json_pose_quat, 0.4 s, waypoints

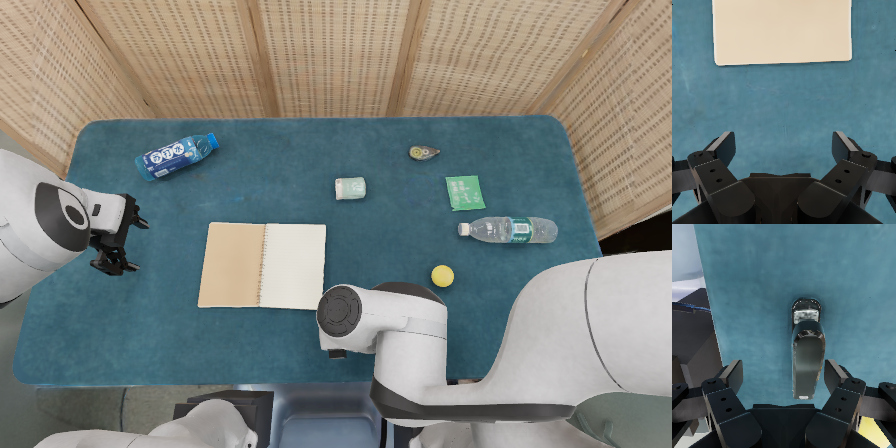R 208 -106 71, -2 -33 -94, 99 9 -5, 72. L 368 428 137, 0 -17 -99, -100 0 0, 85. Camera 142 8 875, 37 0 -93, 3 -100 1
{"right": {"position": [0.208, -0.106, 0.071], "rotation": [0.105, 0.660, 0.732, -0.130], "gripper": 0.072}, "left": {"position": [0.368, 0.428, 0.137], "rotation": [0.059, 0.705, -0.704, 0.060], "gripper": 0.085}}

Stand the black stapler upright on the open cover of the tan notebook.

{"right": {"position": [0.228, -0.117, 0.038], "rotation": [0.131, 0.657, 0.733, -0.120], "gripper": 0.064}, "left": {"rotation": [0.059, 0.706, -0.703, 0.060]}}
